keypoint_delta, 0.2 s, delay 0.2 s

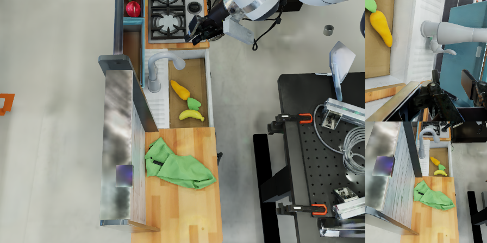R 29 965 620, -69 70 -20, -68 -72 -16, 32. Camera 1148, 0 94 33, 100 0 0

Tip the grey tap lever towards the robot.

R492514508508504494505507499
